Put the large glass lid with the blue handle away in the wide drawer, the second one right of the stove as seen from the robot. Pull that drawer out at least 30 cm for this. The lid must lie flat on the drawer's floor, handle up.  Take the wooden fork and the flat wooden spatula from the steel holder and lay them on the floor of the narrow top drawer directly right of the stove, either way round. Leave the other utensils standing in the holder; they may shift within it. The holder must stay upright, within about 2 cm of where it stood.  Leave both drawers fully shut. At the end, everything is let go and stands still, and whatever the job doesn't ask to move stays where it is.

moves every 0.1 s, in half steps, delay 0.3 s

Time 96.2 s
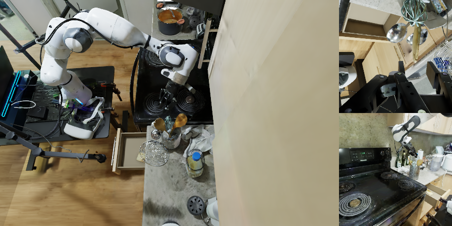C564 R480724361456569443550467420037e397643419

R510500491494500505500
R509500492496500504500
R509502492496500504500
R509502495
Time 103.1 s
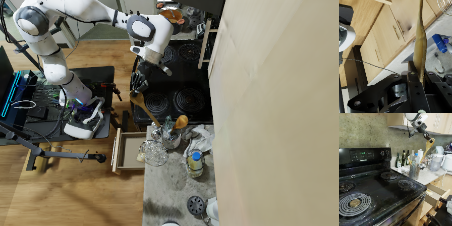C564 R449685360454567441552466421008e365620420

hold
hold
hold
hold
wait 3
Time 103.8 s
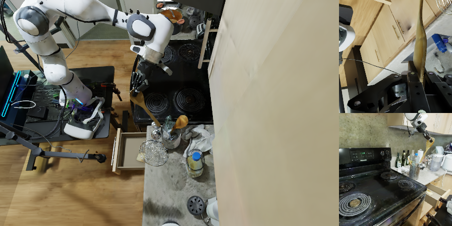C564 R449684361454567441552466421008e365620420

hold
hold
hold
hold
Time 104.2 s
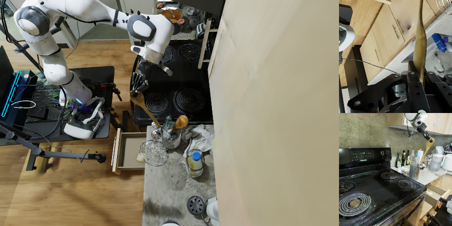C564 R449684360454566441552466421008e365620420

R473476509514498498492
R444450513527494497492
R417448516538496495492
R399456519547500490492
R396498516547508487492
R400542512545514487492
R408572508539516489492
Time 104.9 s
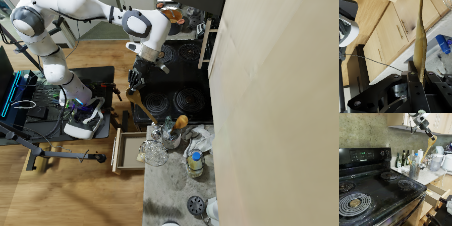C564 R444679361454571447552473419008e360618418

R419592506533520492492
R433602504529522490492
R440606506527524489492
R446608506526526487492
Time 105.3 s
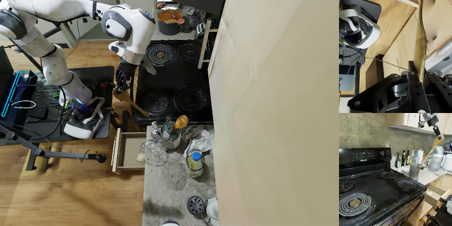C564 R430680360453581465544487411008e349616413

R447608507525528486492
R450606507525528486492
R450606507523528484492
R451606509522530485492
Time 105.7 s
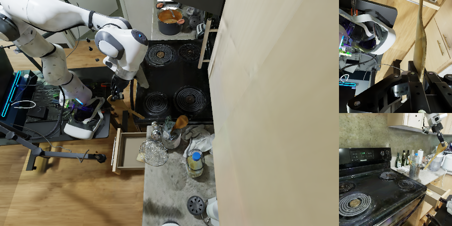C564 R421693359451585480533497406008e345615410

R453604510522530485492
R454604512522530485492
R456604511522530485492
R457604509520532487492
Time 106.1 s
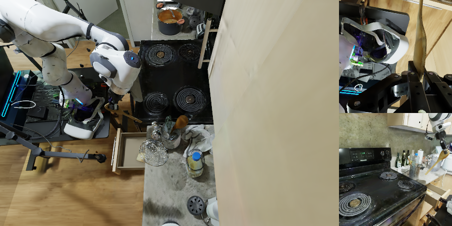C564 R414706357451587495520505402008e343615408

R459604508522532488492
R460606507520532490492
R463606504520532490492
R467610503519530488492
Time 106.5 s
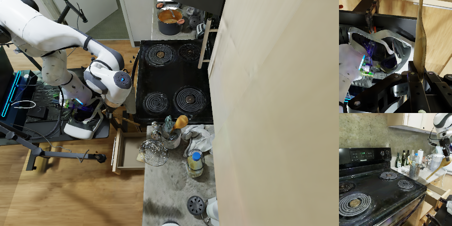C564 R407719356455589510507514401008e342616406

R472610501518532487492
R475612499515532487492
R479612498512534484492
R485614495509534483492
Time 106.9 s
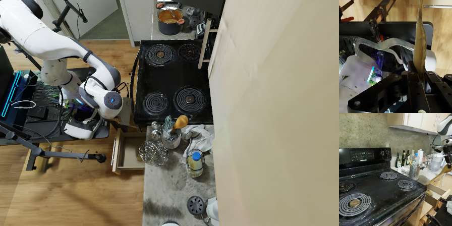C564 R401733356460589524492523403008e345616405

R487610495506534483492
R493610495504536480492
R497610494501536480492
R502610493498538480492
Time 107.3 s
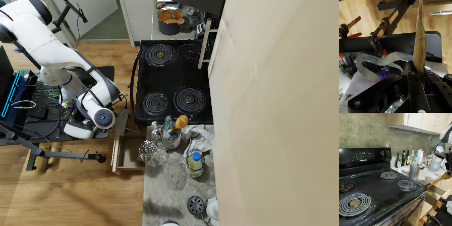C564 R398747356471589536478530407008e353618405

R506610492495540480492e559526479
R512610492491540478492e556530476
R515608492490540477492
R520604492488538475492
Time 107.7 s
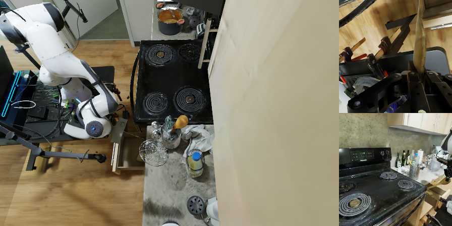C564 R399762355487590541464534413008e363621403

R523602490487534477492
R523596487485530478492
R529592484481520479492
R535588482477512478492
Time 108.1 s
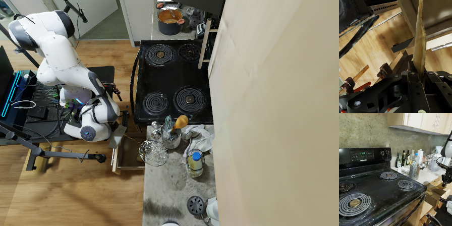C564 R403777354506592539452537420008e372626400

R539584478474508478492
R548578473471500477492
R552574469468492480492
R557568465466482480492
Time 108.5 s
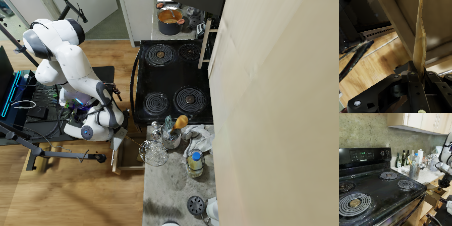C564 R410791354521593531449538423008e381633396

R561564463461476481492
R564560463460472482492
R564556461458468484492
R564554461458466484492
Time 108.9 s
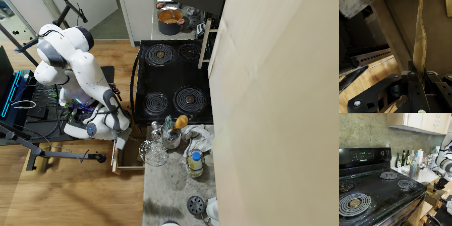C564 R421801352533592520459533415008e388640394

R563554459457466485492
R560554462457466485492
R557552467460468488492
R541540476469476493492
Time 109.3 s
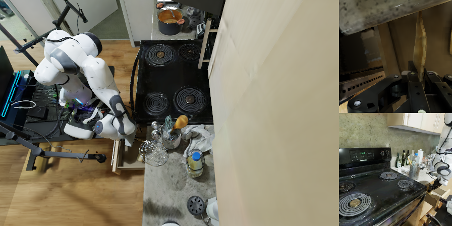C564 R434809349542590510478521405008e396648393

R534534478473480494492
R525528477476482495492
R521522476476484495492
R511516476480490496492
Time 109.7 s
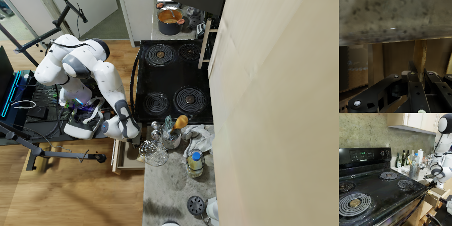C564 R443815346548587503493507401008e401656393

R502514479485494498492e514520509
R497514481489496499492e511518506
R495512483490496501492
R491514484493498501492
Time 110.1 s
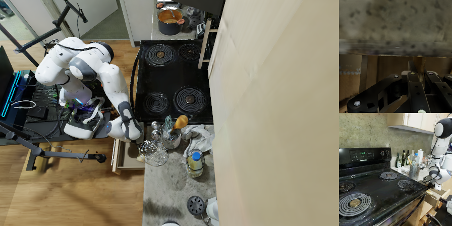C564 R450820345552585499502498400008e405662394

R488514487493500501492
R485516487494502503492
R484512488494502503492
R484506488494502503492
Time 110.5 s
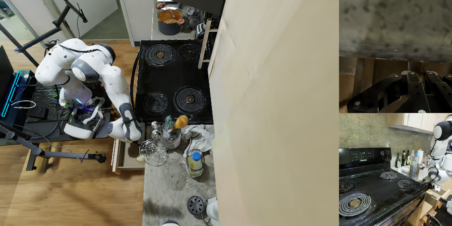C564 R451822344553585499505495400008e406665394

R484500488
R484496488
R485494489497504503527
R485494489497504503527
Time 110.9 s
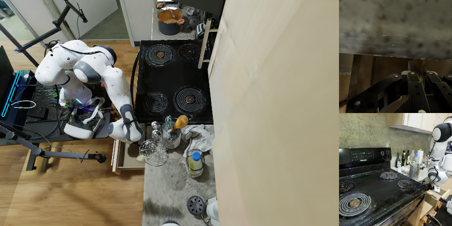C564 R451825344553585498506494400008e407667394

R483494491497502503527
R485496495497502503518
R487496501497500503509
R491498505
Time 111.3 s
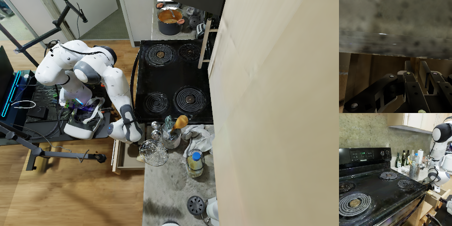C564 R451825343553584497505494400021e407667394

R495498507
R498496504
hold
R500496497
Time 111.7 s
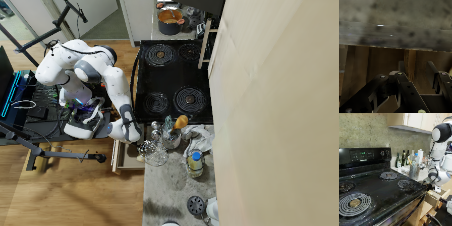C564 R449825342553585496505492400035e407667395

R500496497
R500496497
hold
hold
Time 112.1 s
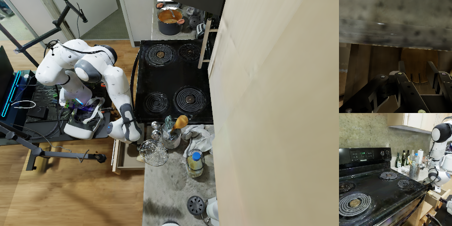C564 R449825343552585496505492400035e407667396

hold
hold
R480464499
R459432497
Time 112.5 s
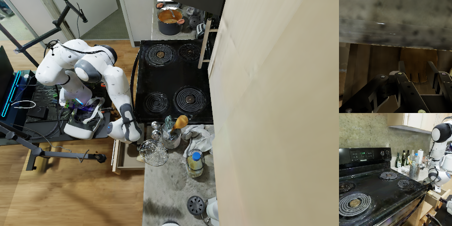C564 R449825343552585496505492400035e407667396

R441402470496490501500
R432380446491478502500
R432374422489470502500
R434376409487464501500
R436396415489466499500
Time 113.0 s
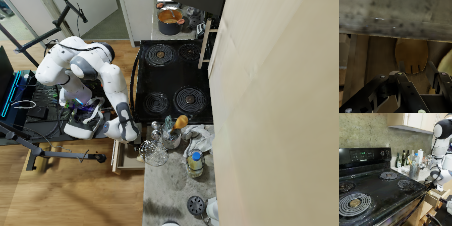C564 R444818339552585495506490401035e404661395

R440416428490468498500
R436442445492472500465
R434460454493474501465
R433472459491476502467
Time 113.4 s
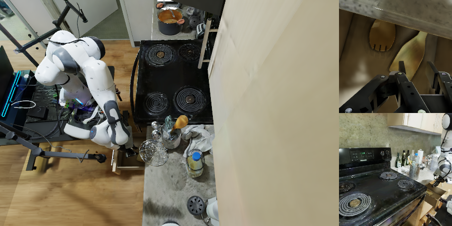C564 R434800324550586494520482404035e396649392

R427484464493480504477
R422494468493484504486
R418500472494486503495
R416506473494488503500
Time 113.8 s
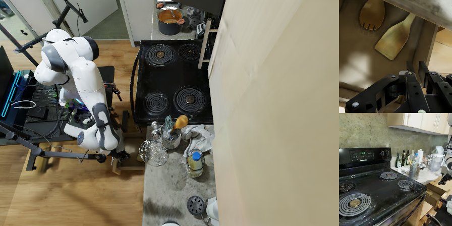C564 R424793314550587493530476408009e391645389

R414510473494490503500
R414514473494492503500
R415522472493490501500
R415528469493490501500e487522455
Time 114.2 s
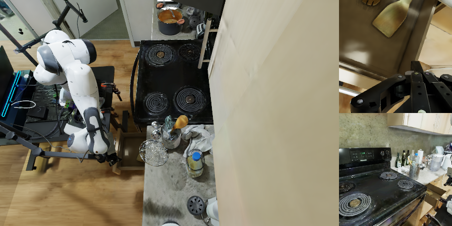C564 R411793309548587490534471410000e388644386

R415536466491490502500e491530451
R432558467494482503500
R451580469497474500500
R467596470500468500500
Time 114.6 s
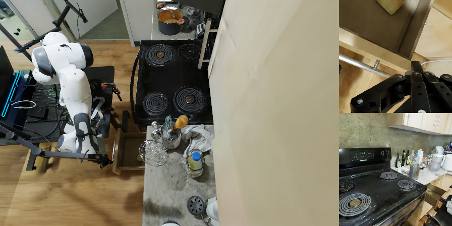C564 R397795305546588488537468413000e385645381

R487612471503464500500
R501624475504460502500
R511628482507458502500
R539608486506464500500
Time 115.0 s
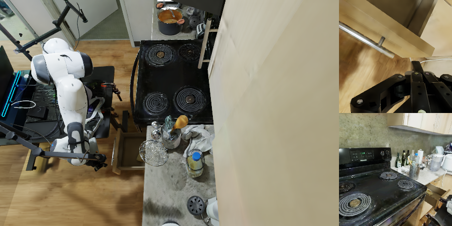C564 R389801302548587489545465418000e385650374

R564584490504470496500
R567558493503478494500
R577538495498482486500
R580526495494482476500
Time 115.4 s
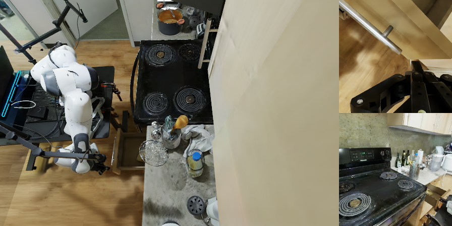C564 R391814300550586497557464426000e387662367

R599520496489482461500e479534465
R615518496485482451500
R622516497483482445500
R622514497481480444500
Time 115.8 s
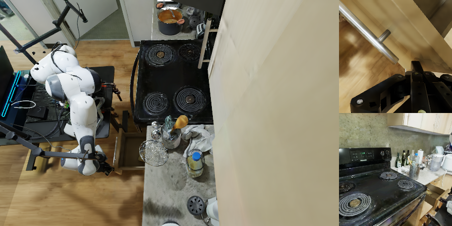C564 R400818299555583499561459432000e388667365

R622512497481480444500
R621512496483480445500
R619514497483480445500
R620514499481482444500
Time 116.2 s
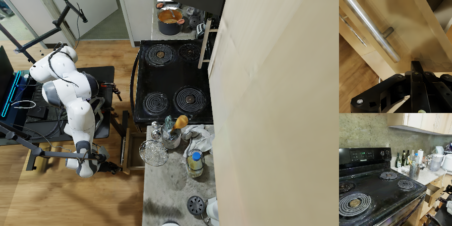C564 R414818299573568497554439441000e385671360

R620516499481482444500
R619516500481482444500
R619516500483482445500
R619518500486482448500
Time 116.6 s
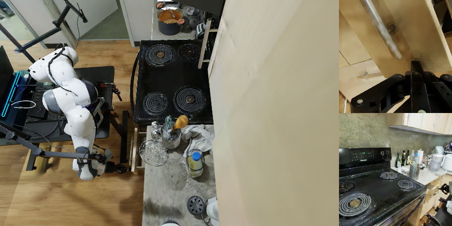C564 R429816299588547498541422453000e382679355

R593518502491486460500
R581520502494490473500
R568520503499494484500
R559520506502496490500e496548498
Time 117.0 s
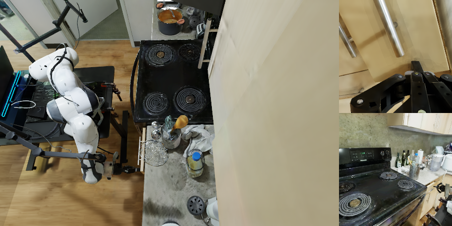C564 R444816299597525501524410464000e380691352

R553518508503496494500e497540500
R548520508504496496500
R545522508504496496500
R542524511
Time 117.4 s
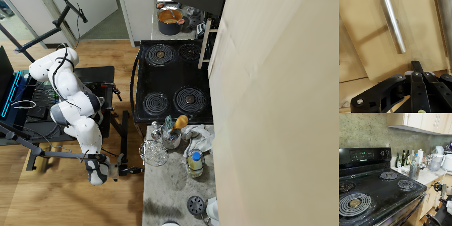C564 R452816298598518503518407467000e380697351

R542526511504498499500
R532526511506498500500
R525526510506498500500
R500500500500500500500
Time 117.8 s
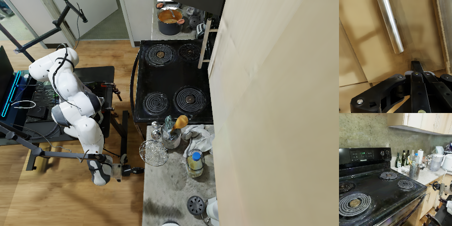C564 R457815298599516503516407468000e380698352

R500500500
hold
R500504503
R500508508
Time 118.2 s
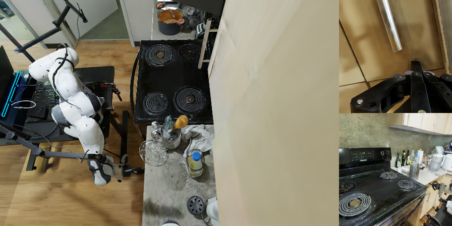C564 R458814297599516503516406470000e380698352

R499512511
R501512513
R471516518507498502500
R442520523510496502500
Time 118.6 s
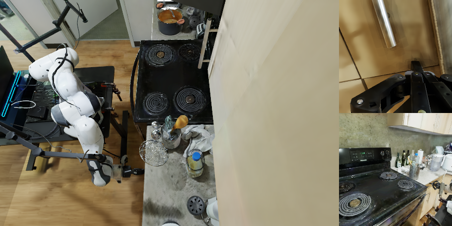C564 R458813296599515502515406470000e379698351

R418520526510496502500
R403500524511494501540
R403482524510494499540
R424474523507494499540
R424446520506494500540
R420424522504492499540
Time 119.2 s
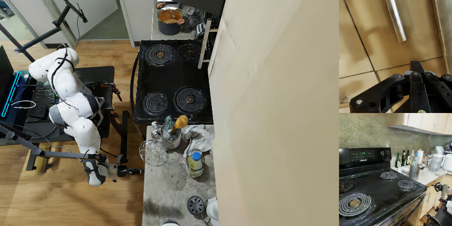C564 R448816296599517502516407467006e377697350

R437432522503492500540
R455448522503494500540
R475470526503494500540
R490486531504492499532
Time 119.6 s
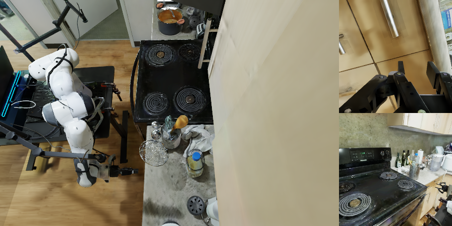C564 R437810296599516502516407466042e374692348

R493496531504492499523
R494498527503492500514
R496500525503492500505
R496498520503494500500
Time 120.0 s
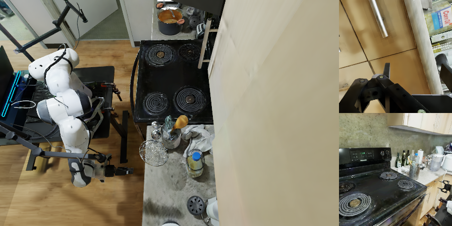C564 R434805295599516502516407466078e373687348

R497496511
R498496504
hold
hold
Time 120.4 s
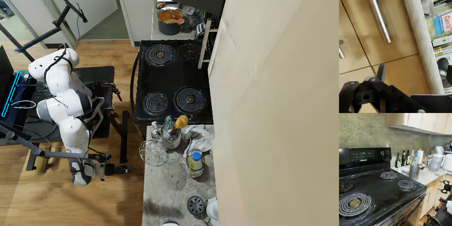C564 R433805298599516505517408465087e373686348

hold
hold
hold
hold
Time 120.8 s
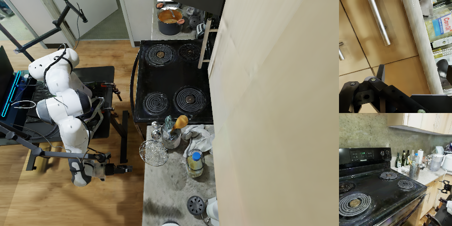C564 R433805299599516506517408465087e373686348

hold
hold
hold
hold
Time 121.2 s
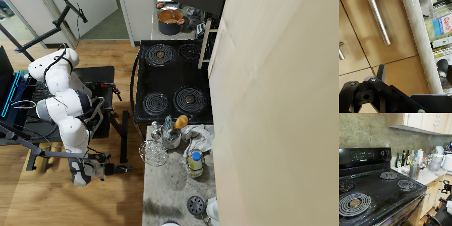C564 R433805299598516506517408465087e373686348

hold
hold
hold
hold
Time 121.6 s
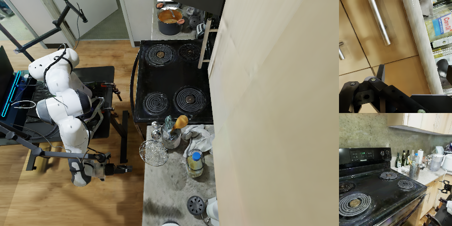C564 R433805299598516506517408465087e373686348

hold
hold
hold
hold
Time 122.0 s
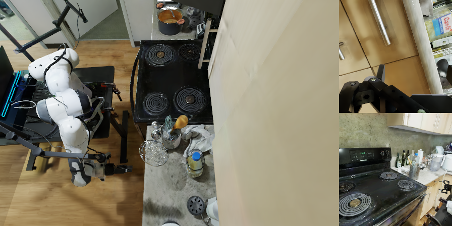C564 R433805299598516506517408465087e373686348

done
